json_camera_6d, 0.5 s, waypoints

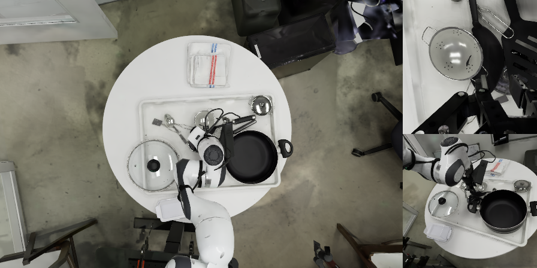R 16 15 1406, -7 -18 98, 7 98 18, 31. Camera 1526, 0 -4 -100
{"arm": {"position": [0.016, 0.015, 1.406], "rotation": [0.995, -0.085, 0.053, 0.074, 0.980, 0.185], "gripper": 0.031}}

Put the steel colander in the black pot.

{"arm": {"position": [0.024, 0.004, 1.410], "rotation": [0.985, -0.165, 0.043, 0.153, 0.968, 0.197], "gripper": 0.031}}
